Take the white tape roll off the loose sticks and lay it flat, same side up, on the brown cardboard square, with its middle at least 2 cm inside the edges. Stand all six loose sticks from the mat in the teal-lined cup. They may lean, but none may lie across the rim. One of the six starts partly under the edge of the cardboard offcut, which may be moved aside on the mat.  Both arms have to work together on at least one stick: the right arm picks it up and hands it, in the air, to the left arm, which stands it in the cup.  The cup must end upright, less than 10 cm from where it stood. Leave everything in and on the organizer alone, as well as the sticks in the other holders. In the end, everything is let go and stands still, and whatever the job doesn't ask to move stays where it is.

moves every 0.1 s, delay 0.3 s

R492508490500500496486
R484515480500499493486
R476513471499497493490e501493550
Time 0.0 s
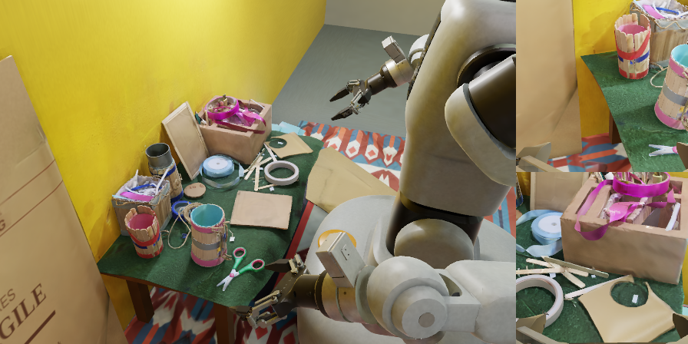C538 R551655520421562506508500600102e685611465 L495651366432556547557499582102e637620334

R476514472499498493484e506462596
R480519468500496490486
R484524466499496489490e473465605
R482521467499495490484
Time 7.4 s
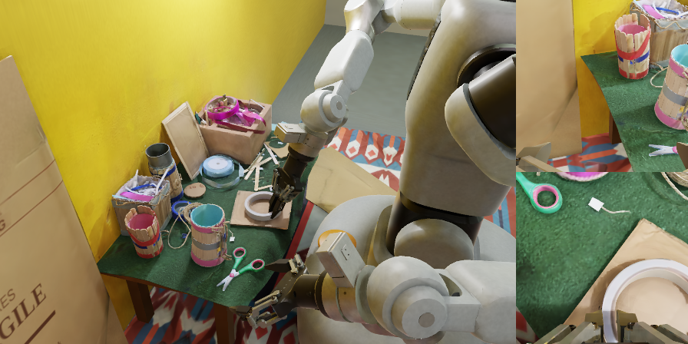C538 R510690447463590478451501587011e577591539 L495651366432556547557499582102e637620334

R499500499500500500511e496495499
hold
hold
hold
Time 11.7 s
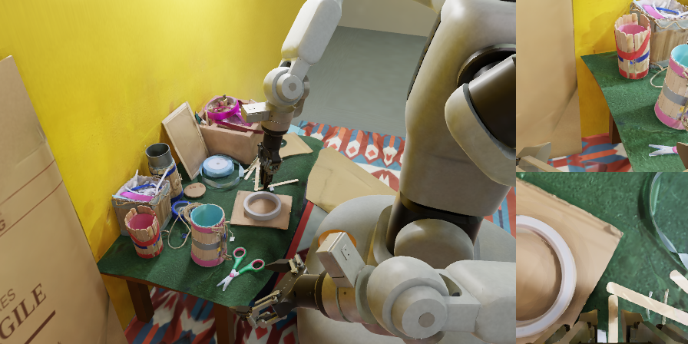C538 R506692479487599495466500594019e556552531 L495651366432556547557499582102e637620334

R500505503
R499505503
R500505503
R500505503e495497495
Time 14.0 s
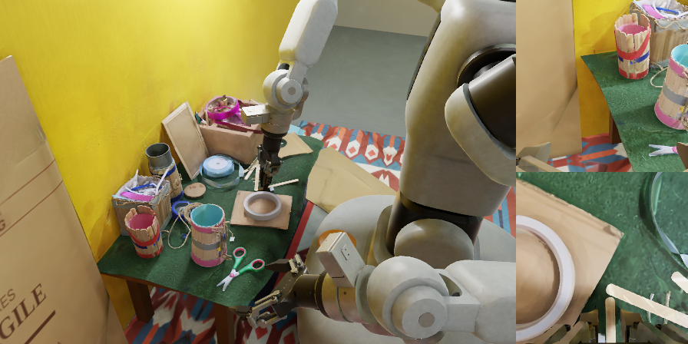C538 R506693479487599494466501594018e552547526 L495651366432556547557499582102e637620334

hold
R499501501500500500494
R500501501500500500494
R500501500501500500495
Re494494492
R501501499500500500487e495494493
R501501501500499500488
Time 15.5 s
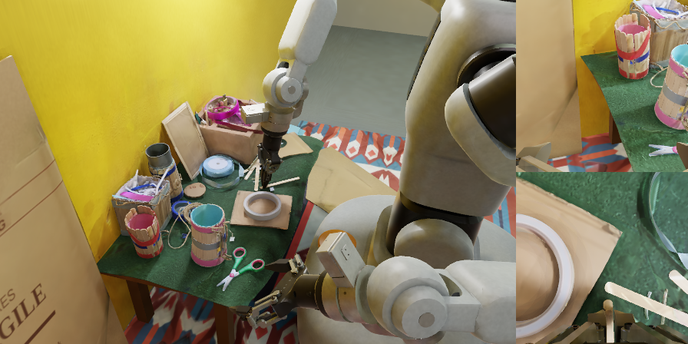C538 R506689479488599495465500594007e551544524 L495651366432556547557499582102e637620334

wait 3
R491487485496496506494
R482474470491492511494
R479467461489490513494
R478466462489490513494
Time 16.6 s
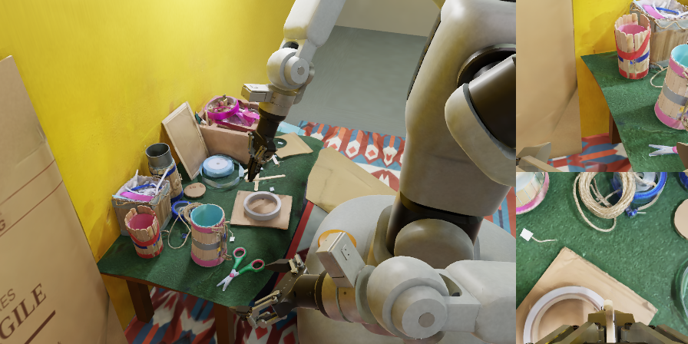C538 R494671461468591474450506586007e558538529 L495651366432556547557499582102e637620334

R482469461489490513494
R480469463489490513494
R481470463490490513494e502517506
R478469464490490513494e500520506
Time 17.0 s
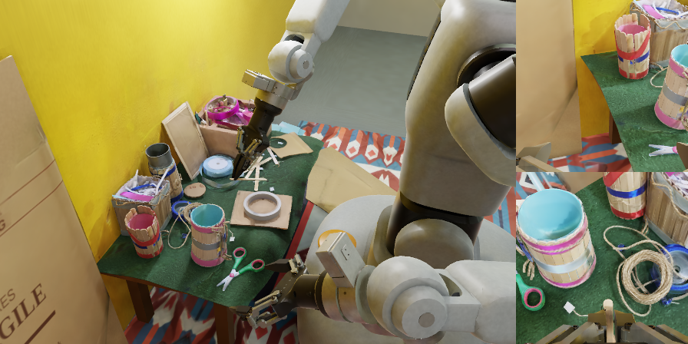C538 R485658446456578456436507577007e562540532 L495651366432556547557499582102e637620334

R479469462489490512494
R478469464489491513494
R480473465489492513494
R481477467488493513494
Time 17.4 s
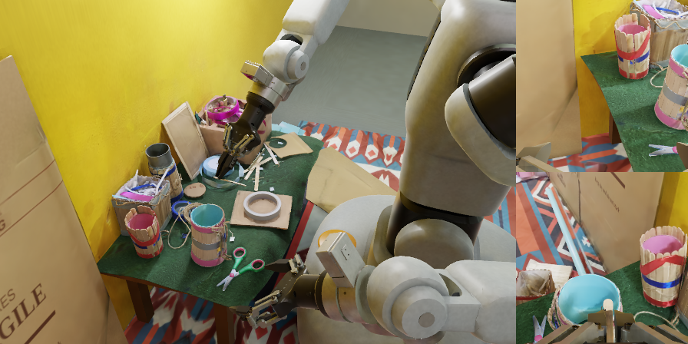C538 R477644431451561438424504565007e561545533 L495651366432556547557499582102e637620334

R483486473486496512494e493539500
R486493479485499511494e495547501
R494512491485500508494
R500527500488500507494
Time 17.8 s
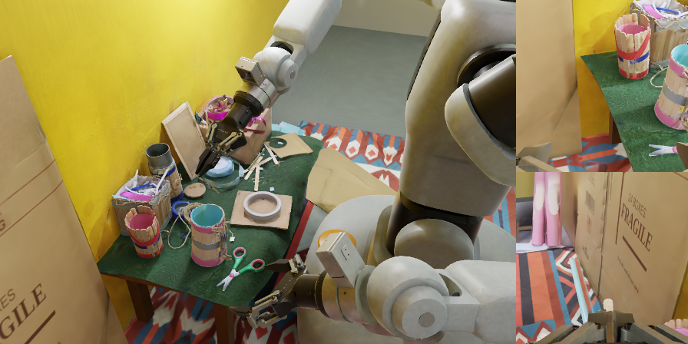C538 R469633417447538424418498557007e558554532 L495651366432556547557499582102e637620334

R504540506492500504494
R506543507494500502494e508549498
R505539506496500501494e511546499
R502532505497502500494
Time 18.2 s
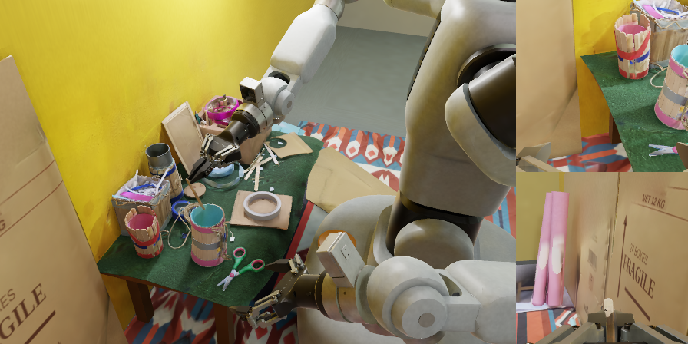C538 R468638416444517419418499557007e558571532 L495651366432556547557499582102e637620334

R501525503
R501515500
R501513500e509520499
R501513499e511523500
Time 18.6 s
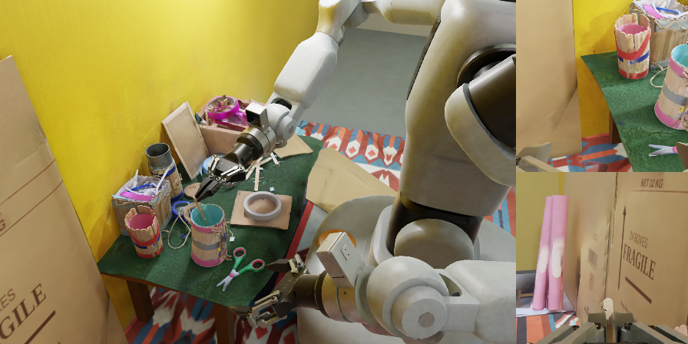C538 R469650418443514419418500557007e560584531 L495651366432556547557499582102e637620334

R500513502
R500510501
R500508500
R501508498e506515498
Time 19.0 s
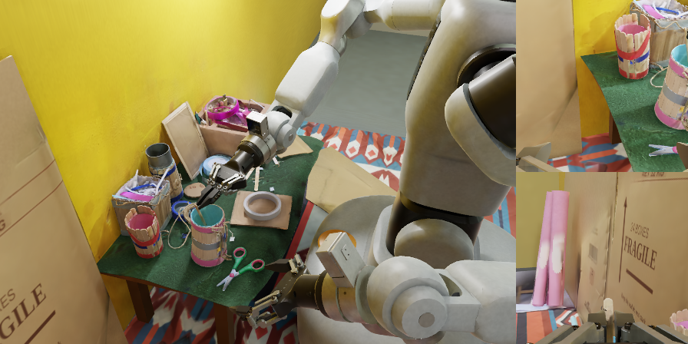C538 R469655418444514419418500557007e562590531 L495651366432556547557499582102e637620334

R501508498e508517498
R500508501
R500507502
R500505500500499501517
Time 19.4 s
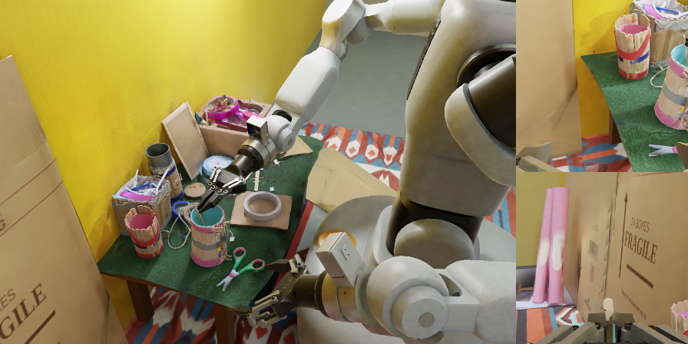C538 R469658417444514418418500557007e563593530 L495651366432556547557499582102e637620334

R500502499500499501517e502506499
R500502499500500500513
hold
R501501500
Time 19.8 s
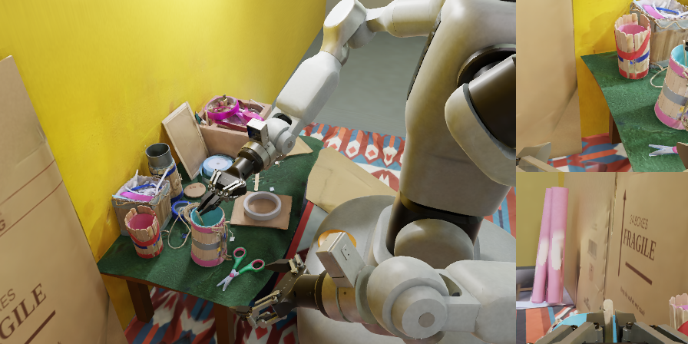C538 R469659418444513418418499557019e565596530 L495651366432556547557499582102e637620334

hold
hold
hold
hold
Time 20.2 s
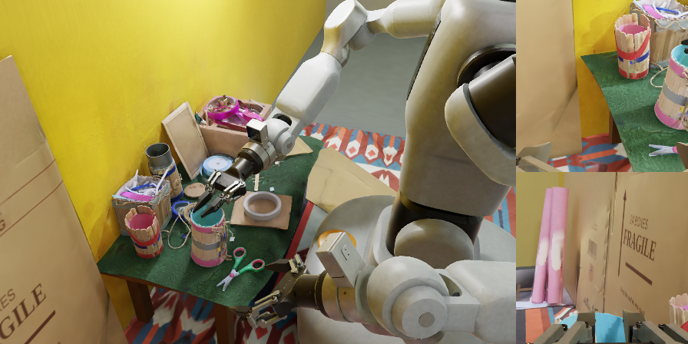C538 R469659418444513418418500557022e565597529 L495651366432556547557499582102e637620334

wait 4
R509496511501500499500
R517492523503500498500
R518490530504500498500
R519494528509500494500e528479524
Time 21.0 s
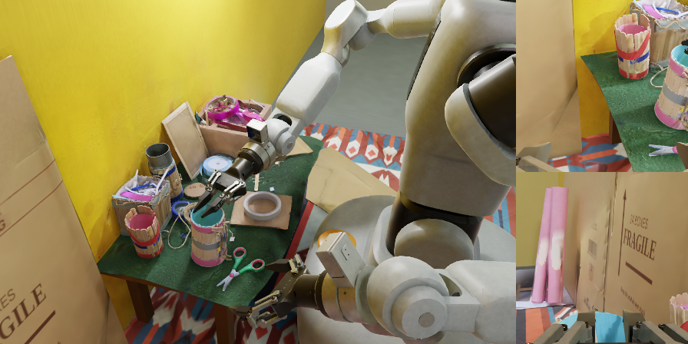C538 R470659418444513418418500557022e567596531 L495651366432556547557499582102e637620334

R520500528514499490500e528475523
R517497527515498492500
R513500527516497493500
R513507526517495493500
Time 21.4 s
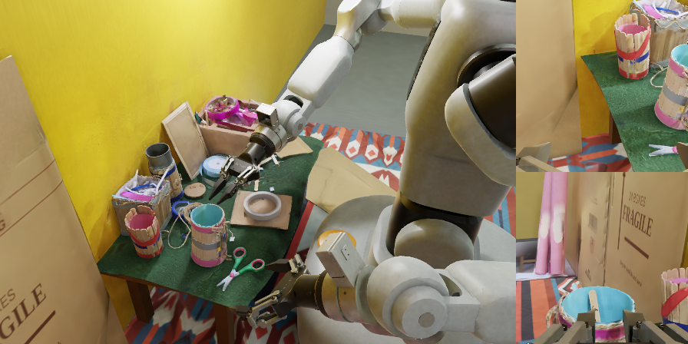C538 R478660430446527421418501557022e575589539 L495651366432556547557499582102e637620334

R511509526518494494500
R509511525518493495500
R508511525517492495500e497485501
R508513525517492495500e495488500
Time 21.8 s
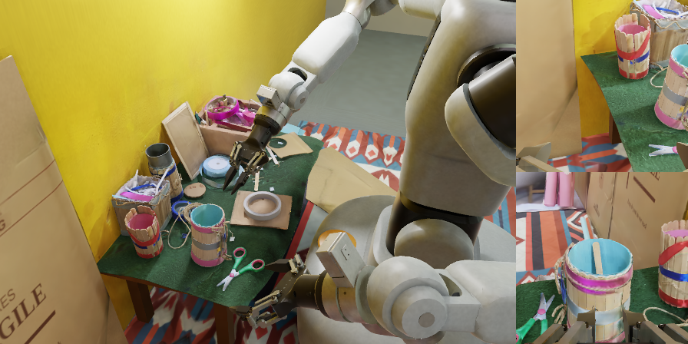C538 R485663441455552428415498552022e580578544 L495651366432556547557499582102e637620334

R505512525517492495500
R506512525517492495500
R506513525517492495500
R507515526517492495500
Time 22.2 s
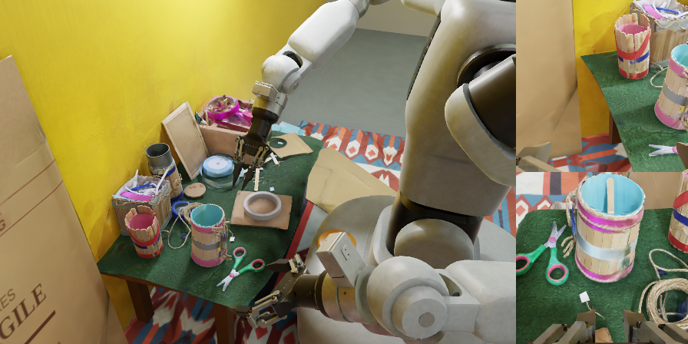C538 R490670452470575441408494539022e578571544 L495651366432556547557499582102e637620334

R507515526517492495500e483489492
R508515526518492495500e482489490
R507514525517492494500
R503508514510495497500
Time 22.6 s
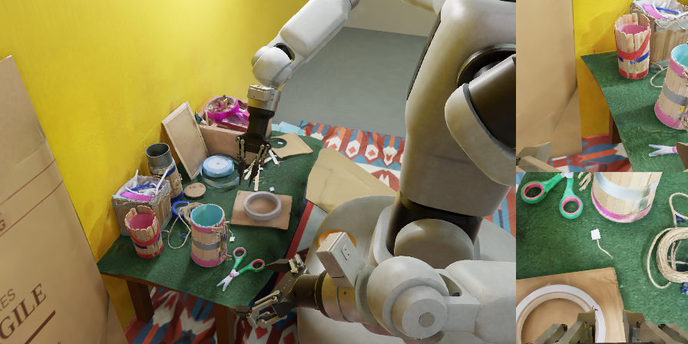C538 R494676461481588456404493527022e572565542 L495651366432556547557499582102e637620334

R501507514509496498500
R505510517511495497500
R505509515511495497500
R502505510506497498500e487487490
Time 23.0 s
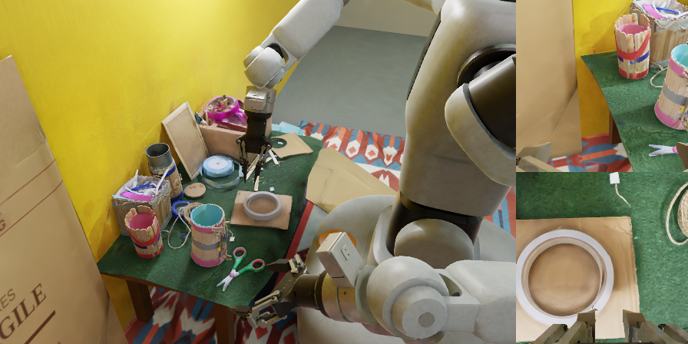C538 R497681470490596472402495517022e566561538 L495651366432556547557499582102e637620334

R501504508505498498500e487487490
R500504512507498498500
R501504509506497498500
R501503508505498499500
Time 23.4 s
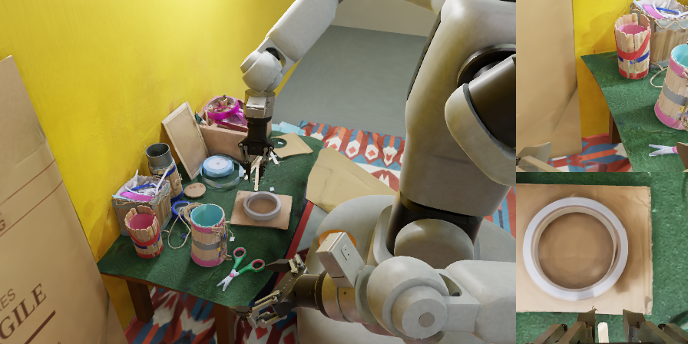C538 R499684475496599484401498511022e560558535 L495651366432556547557499582102e637620334

R501503507504498499500
R501503506504498499500e490488490
R500503506504498499500e488486488
R499502508504498500500
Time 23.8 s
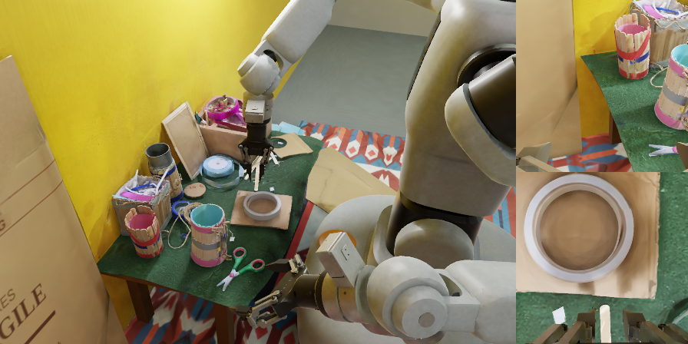C538 R501686478499600491400500508022e557555532 L495651366432556547557499582102e637620334

R499501506
R499500503
Re496494495
Re496494495
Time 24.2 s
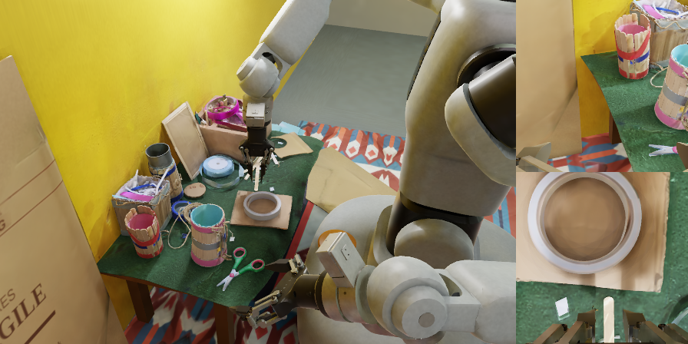C538 R501687479500600494400500506022e554553529 L495651366432556547557499582102e637620334

R499499501
hold
hold
hold
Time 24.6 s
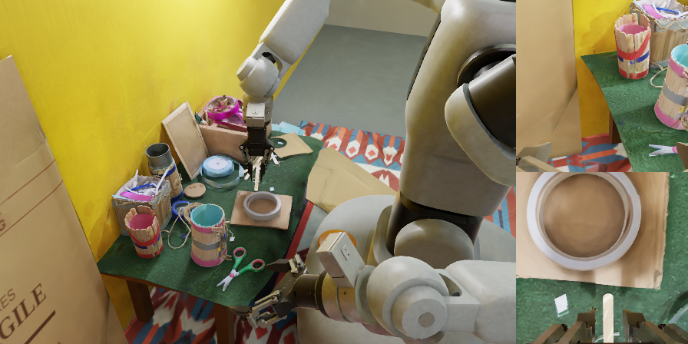C538 R501687480500600495400500506022e554551528 L495651366432556547557499582102e637620334

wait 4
R500506500
R500510500
R501512501
R500510501e492500493
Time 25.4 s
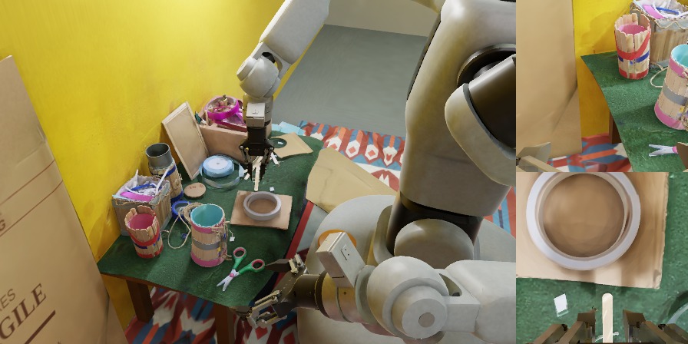C538 R501687480499600495400500506022e553551528 L495651366432556547557499582102e637620334

R500507501e492496492
R500505503502500500496
R499505503
R499505501
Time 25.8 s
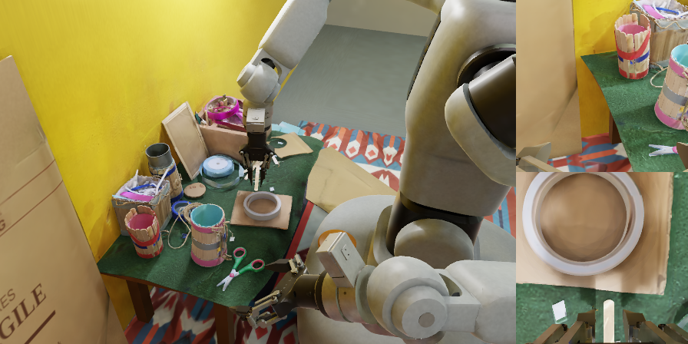C538 R501691479500600494400500506022e552553527 L495651366432556547557499582102e637620334

R500506501
R500506501e494498494
R500505501e495497494
R499502503
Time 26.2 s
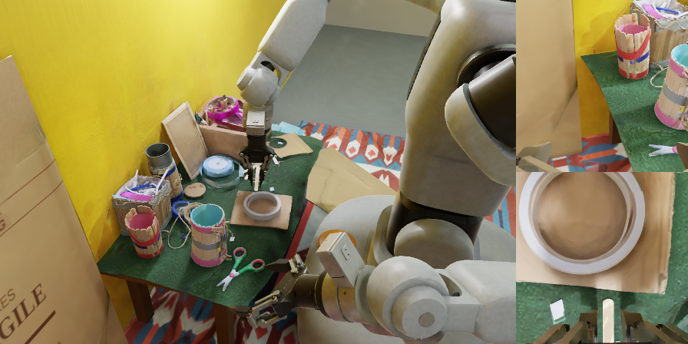C538 R501692479499600496400500506019e550552525 L495651366432556547557499582102e637620334

R499501503
R500501503
R500502503
R500501503
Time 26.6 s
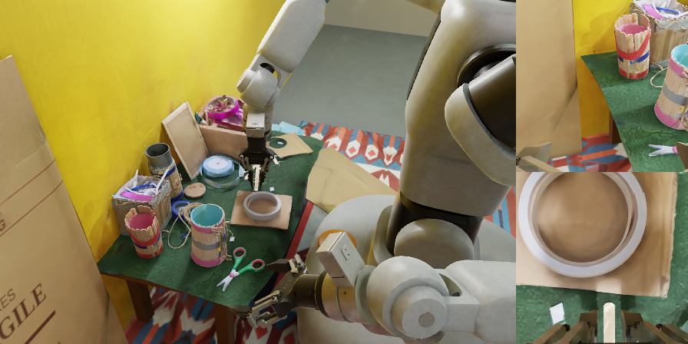C538 R501693479500600495400500505019e549552524 L495651366432556547557499582102e637620334

R500501503
R500502503
R500502502
R500501502
R500501502
R500501502
R500501502
R500502502500501500493
R500502502500501500493
R500503502500500500494
R500502502e496496495
R500502502500500500488e496496495
R500502502501500500488
R500502502501500500494
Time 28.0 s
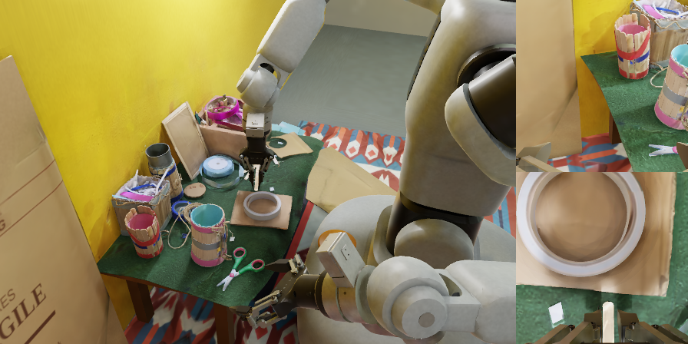C538 R501693479500600495400500506012e549551523 L495651366432556547557499582102e637620334

R500502502500500500494
R500502502500500500494
R500488498
R500474494
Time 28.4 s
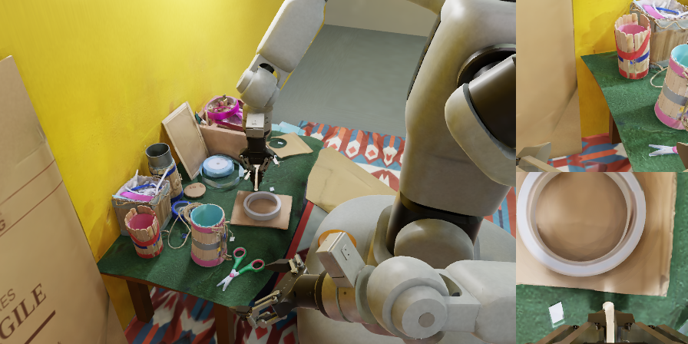C538 R501693479500600495400500506007e548550522 L495651366432556547557499582102e637620334

R499477493
R497489495
R500498498
R501499498
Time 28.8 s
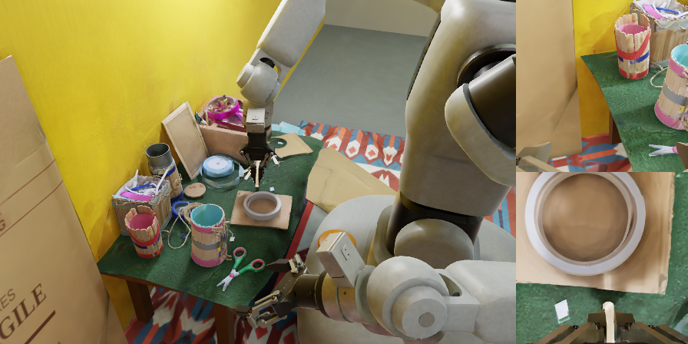C538 R501688478500600496400500506007e549547522 L495651366432556547557499582102e637620334

R501499498
R500499498
hold
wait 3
R493486484493503502494
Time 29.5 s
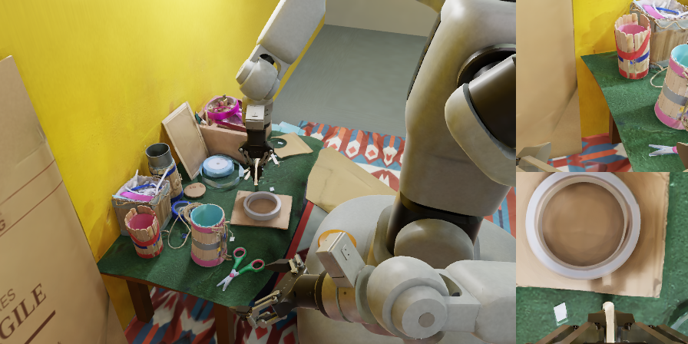C538 R501687477500600495400500506007e550546523 L495651366432556547557499582102e637620334

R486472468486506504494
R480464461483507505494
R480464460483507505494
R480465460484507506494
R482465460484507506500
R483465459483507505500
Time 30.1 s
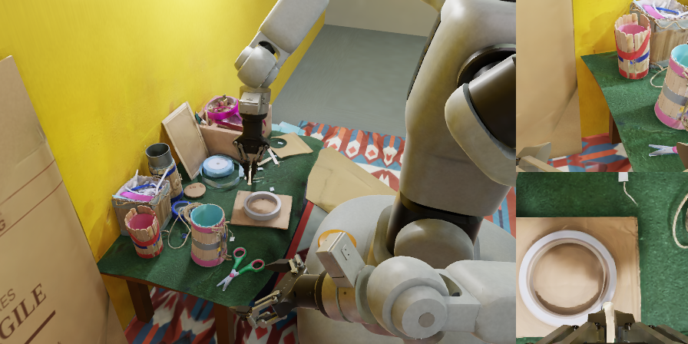C538 R494675463493596474401497516000e555546528 L495651366432556547557499582102e637620334

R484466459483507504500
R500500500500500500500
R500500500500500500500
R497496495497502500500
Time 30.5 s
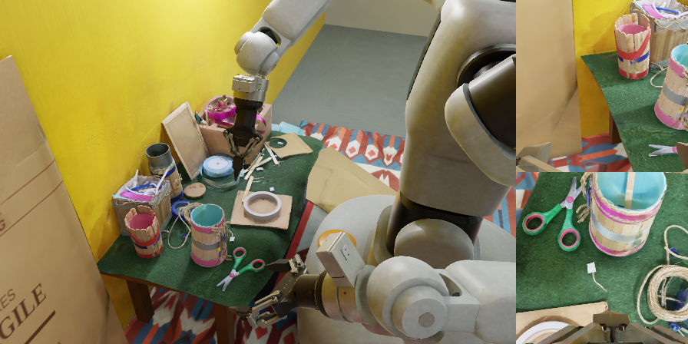C538 R487660447482587454404495528000e559547532 L495651366432556547557499582102e637620334

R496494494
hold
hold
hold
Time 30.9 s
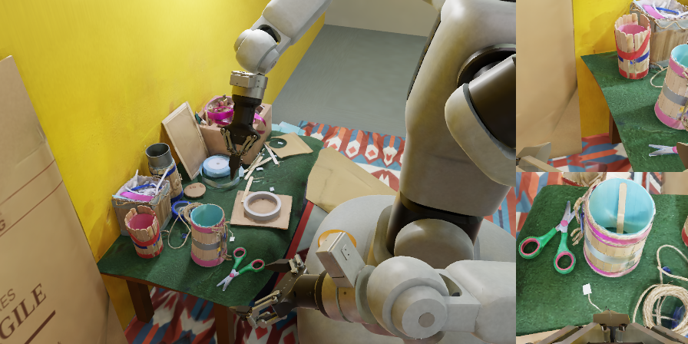C538 R486660447482587453404495528000e559548532 L495651366432556547557499582102e637620334

R503512510507499498514
R506523521513498496507
R505518516510498497505
R504518518511498497500
R505524524514498495500
R503518517511498496500
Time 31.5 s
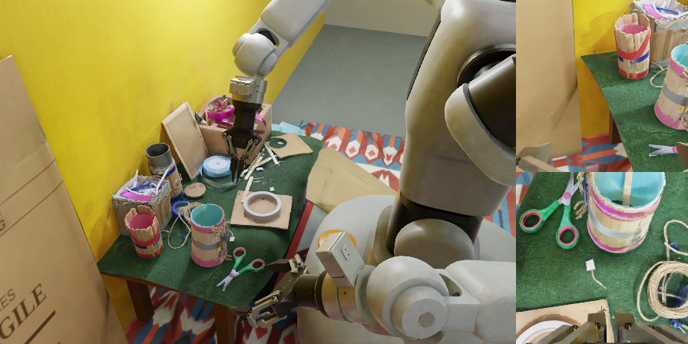C538 R488665451486591462404496526007e557547530 L495651366432556547557499582102e637620334

R503518518511498497508e483489479
R504519520512498497508e481488476
R504518520511498497506
R501510513506499498500
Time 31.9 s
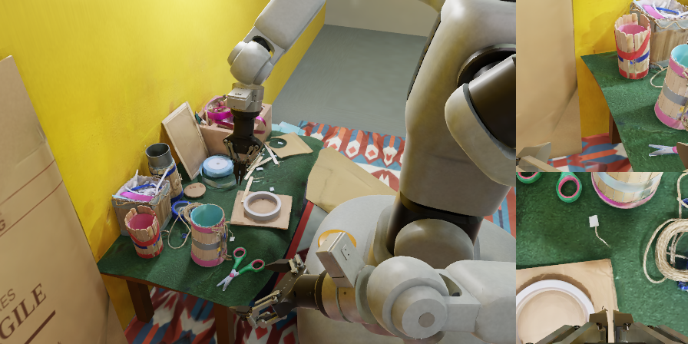C538 R491674459493597478403498523007e551545524 L495651366432556547557499582102e637620334

R501509510506499498506
R502510511507499498506e488493482
R502510509506499498500e488493481
R500507510505499499500
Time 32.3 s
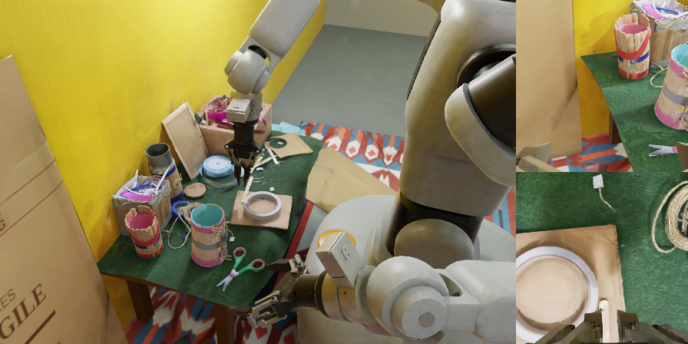C538 R492679465496599488402499522013e546543518 L495651366432556547557499582102e637620334

R499506509504499500500
R500505507504499499500
R501505506503500499500e494497489
R501505505503500499500
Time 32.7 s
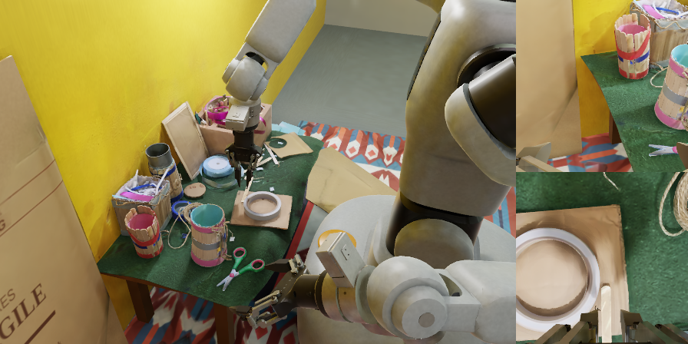C538 R492683468499600495402500520018e542542512 L495651366432556547557499582102e637620334

R500505507504499500500
R499503505
R500502503
R500501502
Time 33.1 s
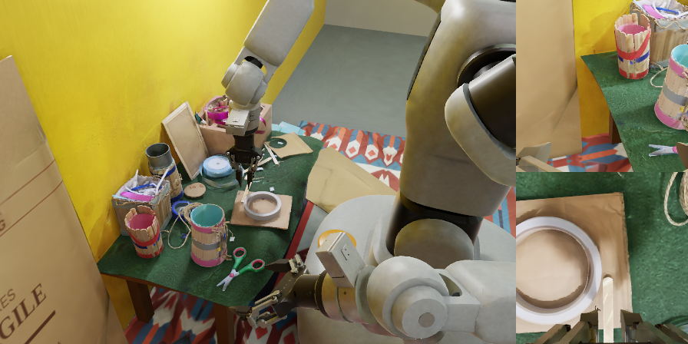C538 R493684469500600498402500520018e541542510 L495651366432556547557499582102e637620334

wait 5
R500510502
R501519504501500499500
R503518502
R501511499
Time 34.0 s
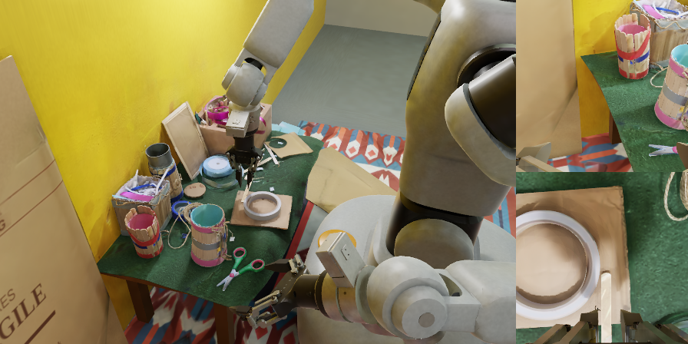C538 R493685471499600500402499519018e540542509 L495651366432556547557499582102e637620334

R496505496500503500500
R493503493500506500500
R491501487499508500500
R492500485499509500500
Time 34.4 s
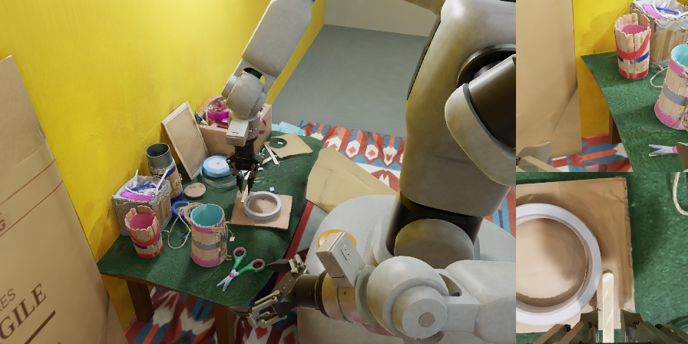C538 R493691471501600501402500520018e538546508 L495651366432556547557499582102e637620334

R495500490499505500493
R498501494499501500493
R499500498500500500484e497495493
R499500497500500500487e497495493
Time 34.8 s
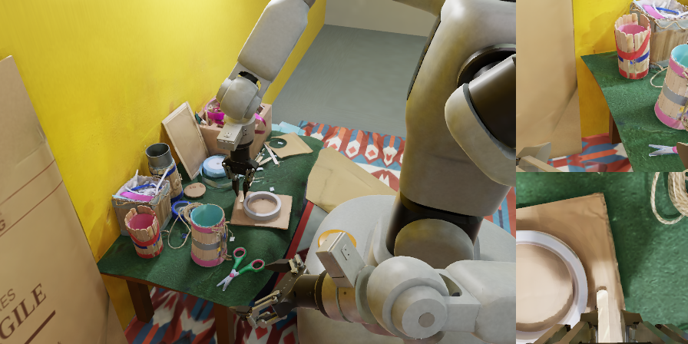C538 R491692467501600501405501531016e537549506 L495651366432556547557499582102e637620334

R498499500500500501494
R499499500500500501494
R500499500500500500494
R499485498
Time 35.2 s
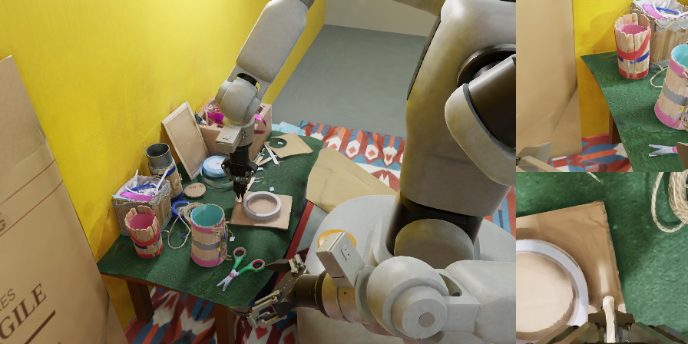C538 R490692467501600501405501531007e536548505 L495651366432556547557499582102e637620334

R497471497
R495477496
R497491498
hold
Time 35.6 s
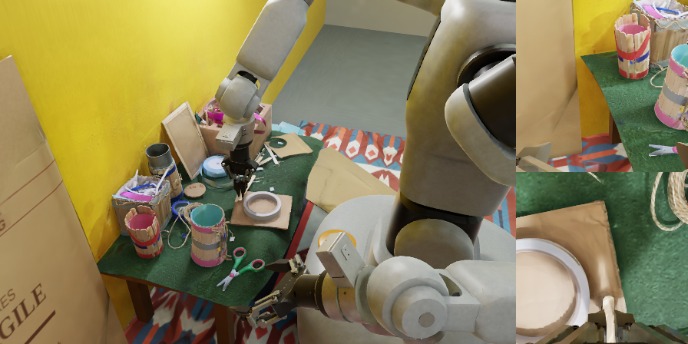C538 R490687466502600501405501531007e537546505 L495651366432556547557499582102e637620334

R502500499
R502500499
hold
hold
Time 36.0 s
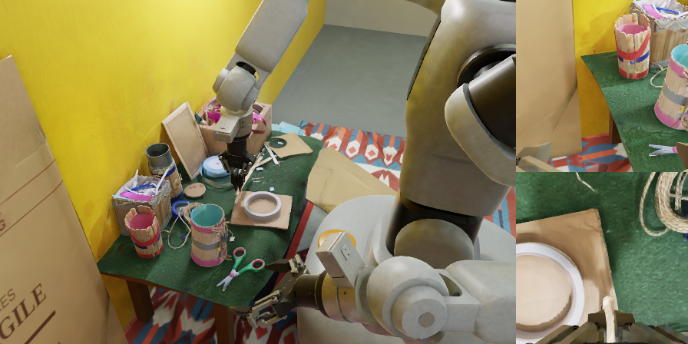C538 R489685466501600501405500531007e537543505 L495651366432556547557499582102e637620334

hold
R495484485492502503494
R490469470485503506494
R486461465483503508494
R488461463483503508494
R489462463482503508494
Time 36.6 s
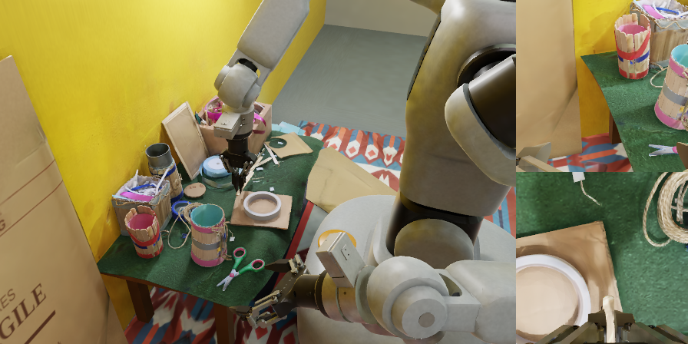C538 R488680460497600491406500533007e540542509 L495651366432556547557499582102e637620334

R488461463482503508494e517493518
R488462464483504508494e515495515
R488461465484503508494
R490462464483503507494
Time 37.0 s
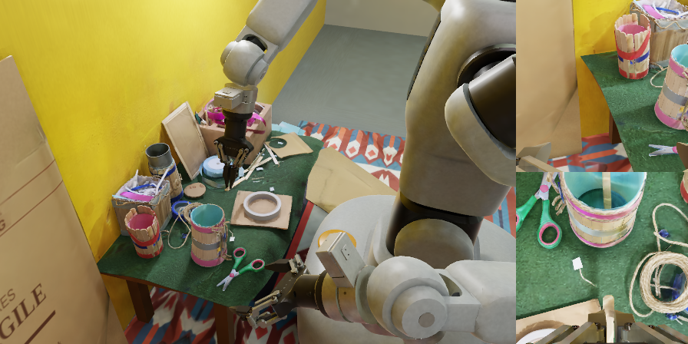C538 R483664445485593466408499538007e548539519 L495651366432556547557499582102e637620334

R489462464482503507494
R490464464482503507494
R490464464482503507494e509524516
R491470466483502507494e507530515
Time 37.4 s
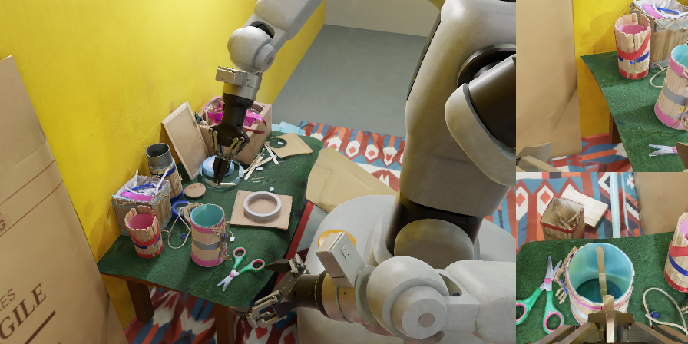C538 R478648430473580446410499543007e553541525 L495651366432556547557499582102e637620334

R490475469482502508494
R492487475482501508494
R493497481483500508494
R498517495486500506494
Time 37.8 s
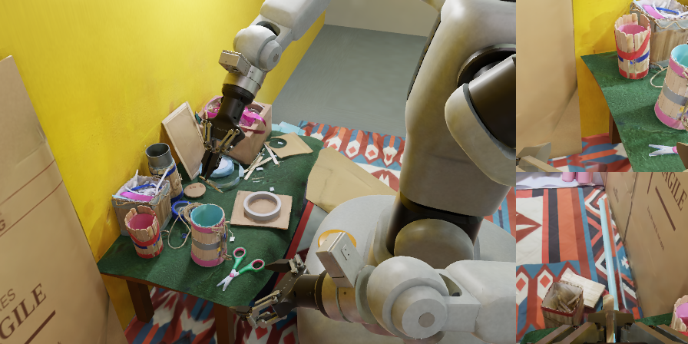C538 R473634416463560429411500546007e556550530 L495651366432556547557499582102e637620334

R502530505489501505494
R505540511492501502494e509544506
R505541510494501501494e509542503
R501524506497501500494
